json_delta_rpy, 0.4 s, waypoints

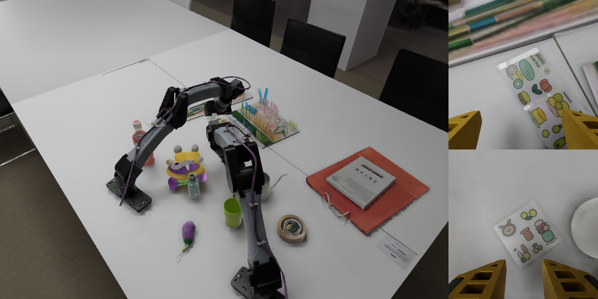R 339 31 66, 45 -22 -87, -44 -90 0, 27. L 553 329 72, 26 53 -81, 82 -56 -11, 66. Camera -357 -445 956, 57 45 -69, 62 -78 0

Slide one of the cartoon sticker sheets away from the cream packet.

{"right": {"position": {"x": 0.1, "y": 0.1, "z": 0.1}, "grip": 0.27}, "left": {"position": {"x": 11.3, "y": 7.7, "z": 3.2}, "rotation": {"roll": -8.2, "pitch": 3.6, "yaw": -21.1}, "grip": 0.50}}
